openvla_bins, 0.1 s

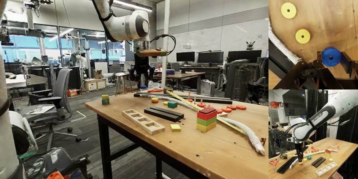R 44 -19 757, 7 98 20, -91 14 -39, 36. Camera 227, -3 -98 -20

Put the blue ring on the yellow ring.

134 129 129 128 128 127 0
